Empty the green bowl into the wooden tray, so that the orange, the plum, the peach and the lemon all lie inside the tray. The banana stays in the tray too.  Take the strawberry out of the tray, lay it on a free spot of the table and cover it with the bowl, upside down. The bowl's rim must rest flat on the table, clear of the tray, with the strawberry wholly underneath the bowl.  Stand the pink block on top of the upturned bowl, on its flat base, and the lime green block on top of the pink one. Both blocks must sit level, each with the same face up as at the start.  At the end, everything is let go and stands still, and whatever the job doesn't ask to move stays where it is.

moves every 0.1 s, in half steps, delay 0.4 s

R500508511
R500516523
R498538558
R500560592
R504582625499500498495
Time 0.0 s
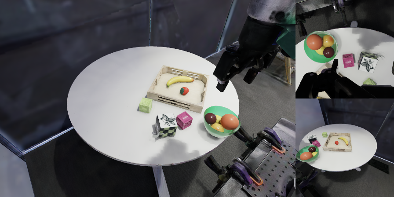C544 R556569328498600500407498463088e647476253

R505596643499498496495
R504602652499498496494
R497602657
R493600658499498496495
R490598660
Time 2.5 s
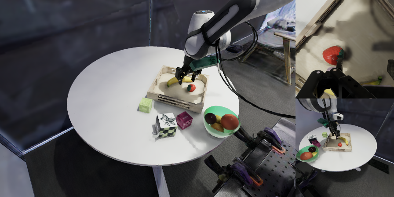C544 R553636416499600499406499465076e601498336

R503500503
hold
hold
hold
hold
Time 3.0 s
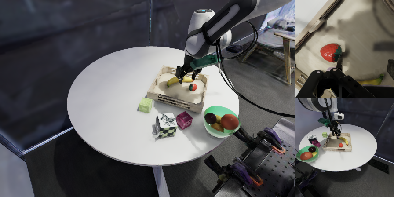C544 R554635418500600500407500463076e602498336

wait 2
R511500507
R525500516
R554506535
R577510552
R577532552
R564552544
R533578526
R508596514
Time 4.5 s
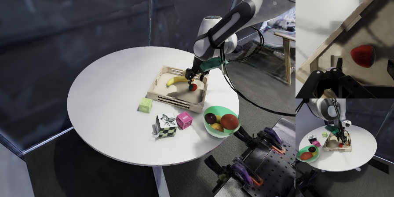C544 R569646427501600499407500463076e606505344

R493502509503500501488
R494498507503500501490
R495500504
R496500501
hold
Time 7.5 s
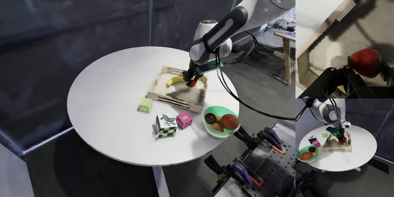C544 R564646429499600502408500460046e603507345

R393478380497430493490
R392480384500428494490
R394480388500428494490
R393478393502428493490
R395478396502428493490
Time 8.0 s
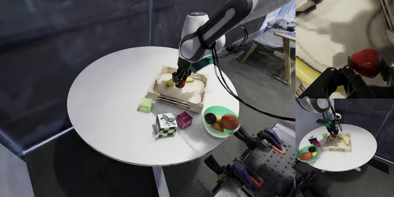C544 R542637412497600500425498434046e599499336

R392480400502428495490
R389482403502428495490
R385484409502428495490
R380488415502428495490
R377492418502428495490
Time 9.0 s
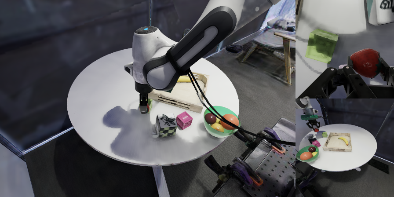C544 R494635368498600499501499400046e583502327

R467580504503478497490
R480574516503486497490
R486564525504490499490
R486542526506492500490
R486522526507494502490
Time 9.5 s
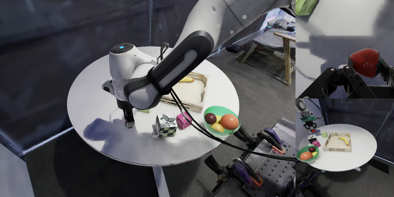C544 R480644356499600498527498404046e574512326

R486504525507494502490
R487492522507494502490
R491492521506494500490
R493492520506494500490
R494492519506494500490
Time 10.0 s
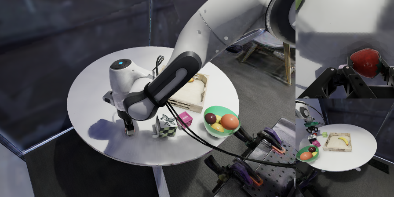C544 R479656355501600497530497405046e570521328

R494492519506494500490
R496494517504494500490
R498496511
R500498506
hold
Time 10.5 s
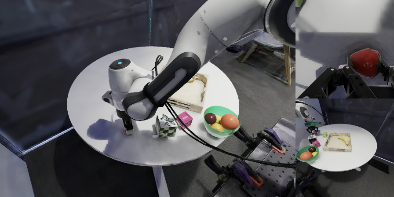C544 R478656356500600498531498405046e570522328

hold
R504500499
R504498499
hold
hold
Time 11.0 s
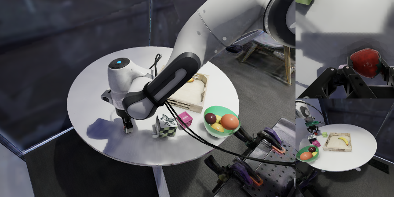C544 R478655358500600500533500406046e570522328

R503498497
R503498497
R502498495
R500498496
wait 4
R502500499500502500520
R502500499500500500520
R502500499500500500520
R502500499500500500513
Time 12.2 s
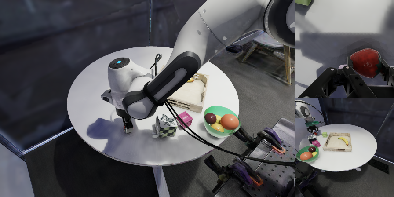C544 R478655358500600499533499406046e570522329

hold
hold
hold
hold
hold
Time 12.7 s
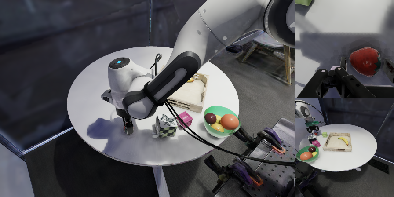C544 R478655358500600499533499405066e570522329

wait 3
R500484500
R500470500
R506438500498498501500
R515408499496496500500
R535390496490488502500
R552384491484480504500
R579402483476472505491
R599420480468464506491
R617444475462456508488
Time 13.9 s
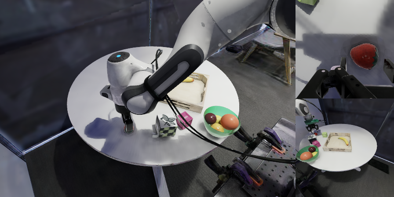C544 R477648359499600499534499406066e573518329

R625460474457452512495
R629470473456448512491
R628472471454446515495
R622472471454446515489
R615470472452446516494
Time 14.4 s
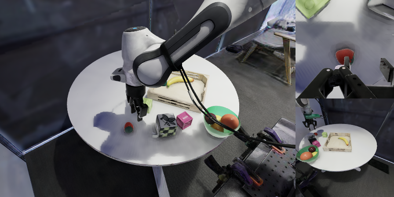C544 R492633358499598483554486417053e587506334

R611468471453446518490
R605468473451448518495
R601470473451448518490
R600474475449450519494
R596474477449450519495
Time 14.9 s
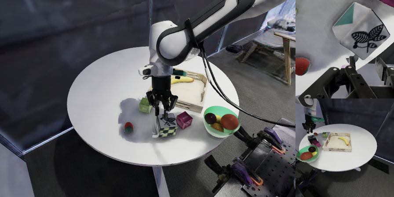C544 R518629355505590456580470448039e605503342

R593476480448450520500
R589478488450450521500
R589482492452450520500
R580498498458454518500
R570512499461460517500
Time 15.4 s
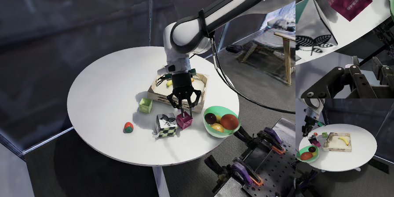C544 R543624350520574436594466490029e615504346

R549524501469468514500
R536530504474474512500
R517530506482484509500
R505528509488492507500
R495520510491496505500
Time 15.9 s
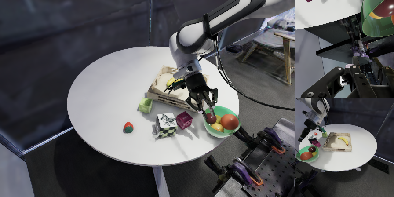C544 R563622347536558427593476527029e619508350

R492512512493498505500
R490508512495500504500
R489506515
R490506512
R490506512
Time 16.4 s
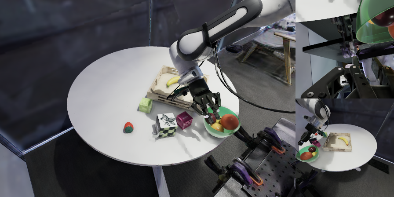C544 R568626346541553426591481538029e620513353

R491506510
R491506505
R492504501
R495500498
R497498497
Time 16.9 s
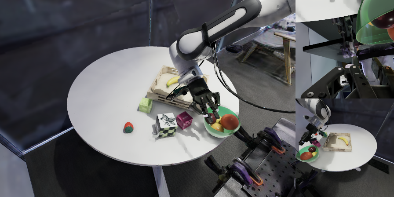C544 R568626347541553426591483538029e619514353

R499496498
R501496497
R501496497
R501502497
R501508497
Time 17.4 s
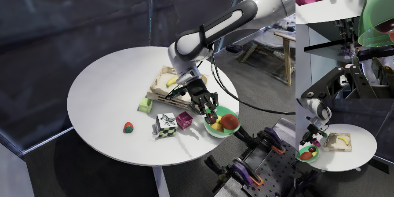C544 R567627348541552425591483538029e618516354

R500522496
R498538494
R495548493
R492556496
R491554499
R491550504
R492540507
R495532508505498502500
R495526510505496502491
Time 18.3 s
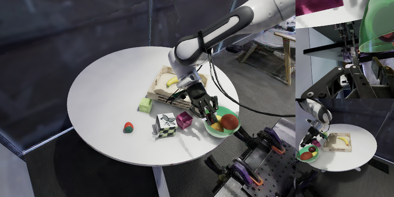C544 R567632346541550424591483538029e617519355

R497522510507496502491
R496518508507496502494
R498516507507496502500
R498516507507498502500
R500516506505498502500
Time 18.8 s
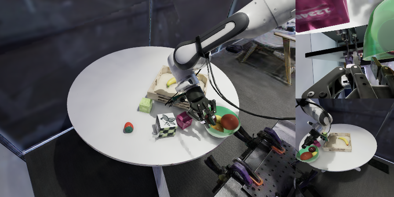C544 R567635346540549423591484537023e616522356

R500514504
R499510503
R500506500
hold
R499500498500500500480
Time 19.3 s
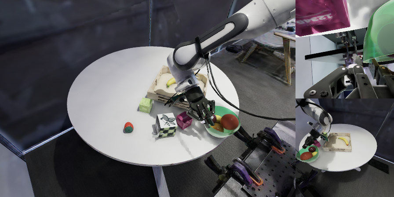C544 R567637347541551424591483538019e616522356

R499498498500500500480
R499498498500500500484
R499498498500500500493
hold
hold
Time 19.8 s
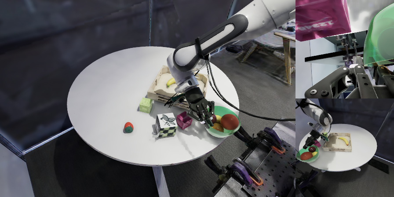C544 R566638347541552425591483538012e616523357

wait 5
R502486499
R502474499
R503438501
R505404502
R508380510501508497496
R510368515503516497496
R511380528504526494496
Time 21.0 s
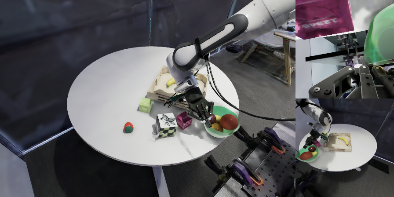C544 R565637347541552425591484538004e616522356

R511400536506534493496
R508430550508546493496
R504454561508554493496
R498474574509562495496
R491486585511566496496
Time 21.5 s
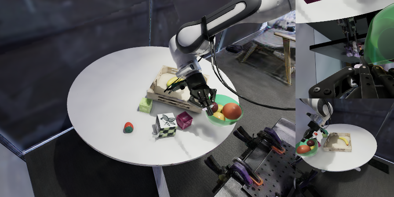C544 R564623351537555425593485534004e620514353

R487490590512566498496
R483490592512566498496
R482488594513566495496
R482486594513566495496
R483486596513566495496
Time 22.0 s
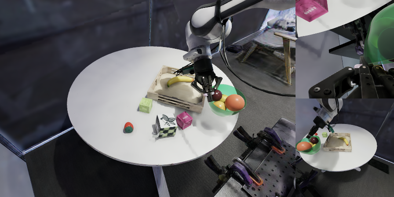C544 R565616365512561421598481500004e628508351

R485484596511566496496
R487486597511566496496
R489486596512566498496
R490488593512566498496
R491488591511568496496
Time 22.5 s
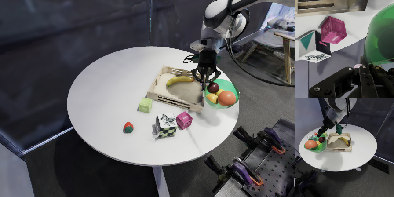C544 R563618383482568429590483461004e635507350

R494490588511568496496
R496490587511566496496
R498490586511566496496
R498488586511566494496
R501490587511566494496
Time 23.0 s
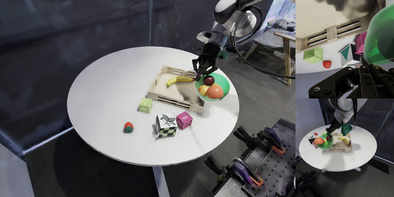C544 R560619403457574448568488427004e639506349

R501490587511566496496
R503492587511566496496
R502494585511564496496
R503506576509558496496
R502516568507554495496
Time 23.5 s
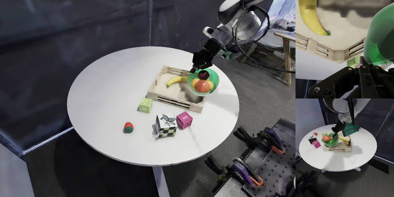C544 R558620421443578476534496406004e640504347

R501526555505544496496
R500532547502536499496
R499530532500526500496
R503526525498520501496
R503514518498514501496
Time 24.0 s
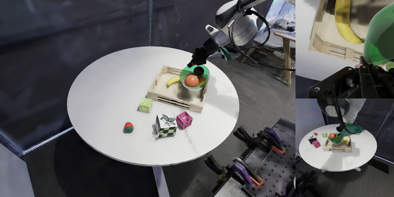C544 R558622436440580504500505400004e638504347

R502504516498510501496
R501498515499508503496
R499494515499508503496
R499494513497508503496
R499496513496508501496
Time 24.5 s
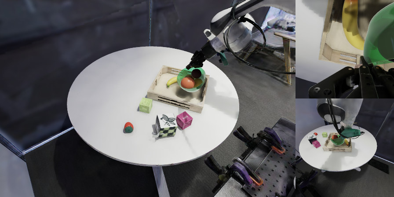C544 R558627440442581512489507401004e637506349

R498496511498506501496
R499496509
R500498504
hold
hold
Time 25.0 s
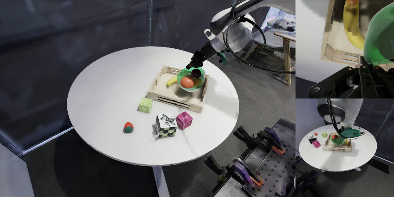C544 R558627441442580513487506401004e636506349

hold
hold
hold
hold
R499500496500500496496
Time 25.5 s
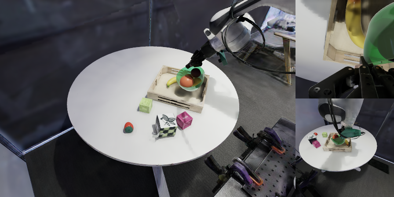C544 R558627442442580514485506401004e635507350

R499500496504500492496
R497500497507500480496
R497500497514500469496
R496500495518498457496
R495498491522498449496
R497498486523498447496
R503498484523500447496
R506500483523500448496
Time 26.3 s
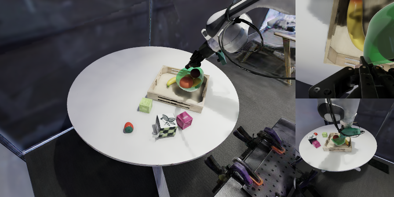C544 R557628442449584516485510402004e629505348

R511502483522498451496
R511504483521498454496
R511508483520498456496
R510510486518498457496
R510516486518498457496
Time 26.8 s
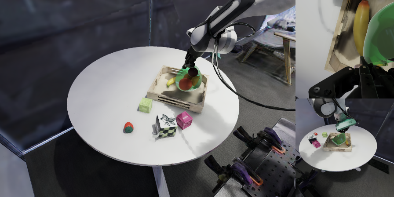C544 R554628442477593527491526404004e606501341

R510522488515496456496
R512526491515496454496
R513526495515496454496
R513524501515498454496
R514520508517498455496
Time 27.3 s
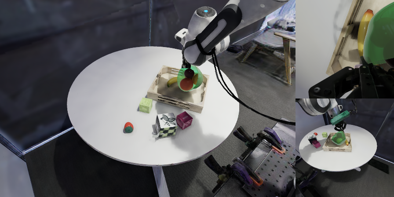C544 R552626441502592539499539408003e587501329

R513520512517498453496
R514518514517496453496
R514518514517496453496
R516518515518496451496
R521518516518496451496
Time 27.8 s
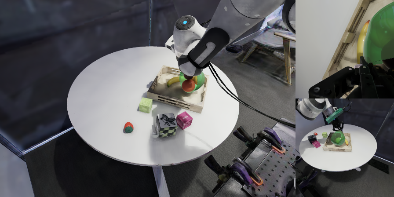C544 R552626438523585548509547412003e573507319

R522516518519496448496
R522516518519496448496
R522516519519498448496
R522516519519498448496
R522516519518496452496
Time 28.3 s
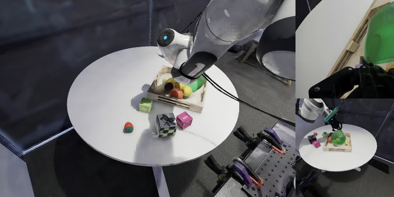C544 R553626438543572555521551417003e562517311

R522516519516496458496
R522516519513496465496
R522514518508498471496
R521512516505498479496
R520512514504498483496
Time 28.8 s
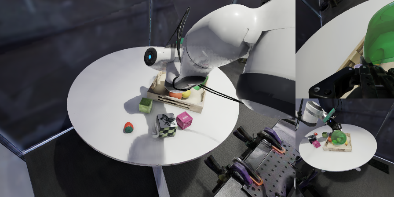C544 R554626439558553561534553422003e555528306

R519512510501498487496
R518512508501498487496
R515514507500498489496
R510514505
R506512504
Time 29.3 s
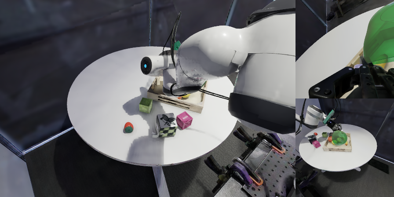C544 R554626440563544564539553425003e553535305

R501508502
hold
hold
R499500496
R500500496
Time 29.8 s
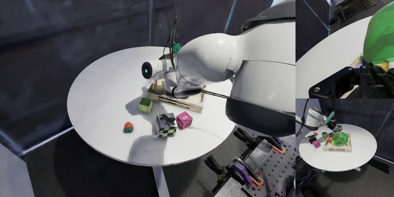C544 R557627441565540565544551426003e553538305

R500500496
R502498495
R500498496
R500498496
R502498495
R503498497
R503500497
R503500497
R503500497
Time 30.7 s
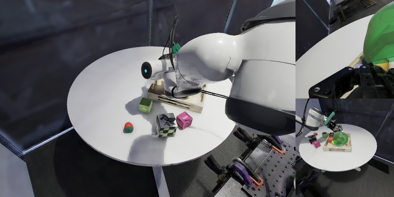C544 R556628441564540565543551426003e553538306

R503500497
hold
hold
hold
hold
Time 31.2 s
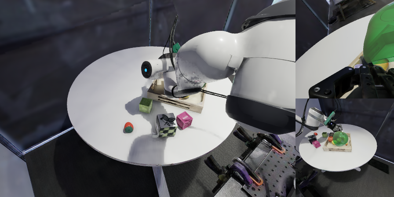C544 R556627441564541565543551425003e553537306

hold
R500486500
R500472500
R497438497
R493406494
R482390481501494497496
R471386468500492496496
R452410445500486494496
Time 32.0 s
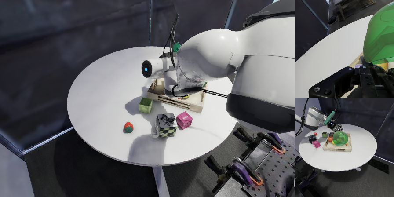C544 R556626441564541564543551425003e554535305

R435434430500482489496
R416468414501476487496
R402492404505472485496
R392506400507470485496
R387514399509470484496
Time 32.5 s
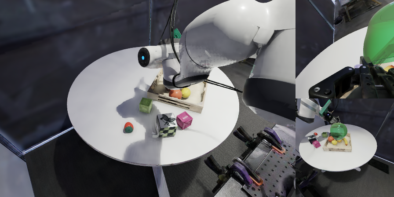C544 R550608438561540568547552428003e555525299

R384516402510470486496
R381518406511468485496
R381518410511468485496
R381518412514468486496
R378518415514468486496
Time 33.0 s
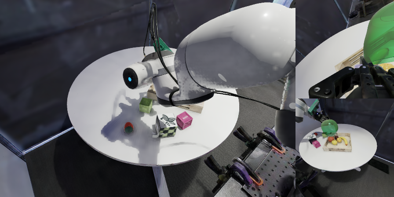C544 R529608418550535579564547439003e554522283

R373518417516468485496
R368518417516468485496
R364520417516468485496
R364522417517468487496
R362524417514468486496
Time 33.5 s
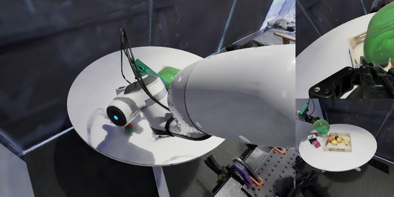C544 R507613397533529590580542457003e554524270

R365528418514468486496
R368532421513468484496
R382542431513472484496
R395552441514476486496
R415558457513482489496
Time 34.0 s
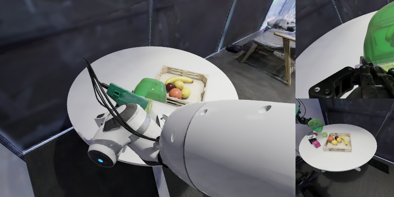C544 R483617377515523596590537477003e553530262

R431562470511484489496
R453556488510490492496
R468548501508494493496
R478534510507496495496
R483524513505498496496
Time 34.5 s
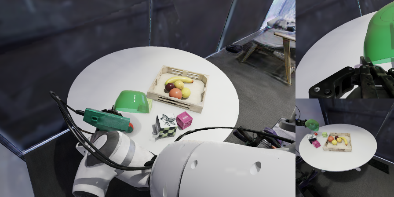C544 R465623362500519598594532493003e552539259

R487518511
R488516509
R490516508
R492518507504500494496
R494518507
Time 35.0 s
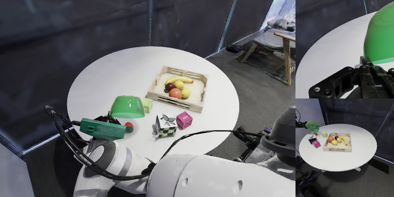C544 R461628360497517598595531497003e551545260

R495514504
R496508501
R500502500
hold
R504498499
